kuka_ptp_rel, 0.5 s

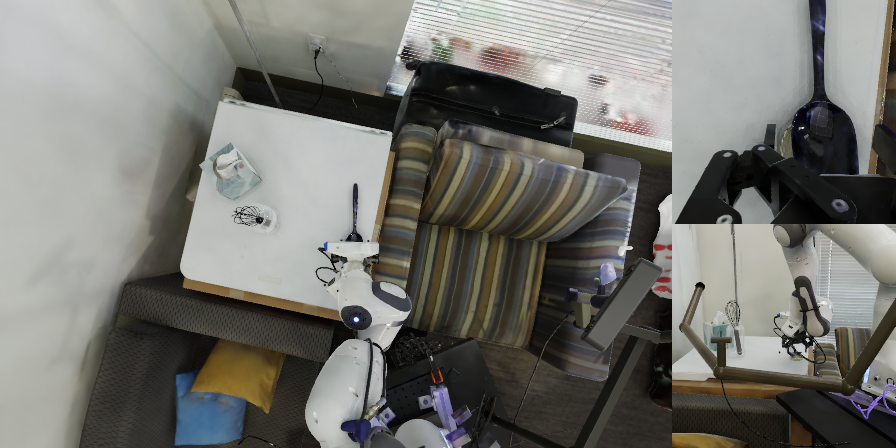R joints 33 55 -38 -126 -32 203 -111, 597 -50 33, 46 -22 -86, -38 -92 3, 80. Camera 618 5 1056, 5 -2 -100, -36 -93 0

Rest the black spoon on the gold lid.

PTP_REL {A1 3.84, A2 -11.70, A3 -3.59, A4 -7.86, A5 -3.22, A6 -3.92, A7 -1.53}
GRIP(87.8)
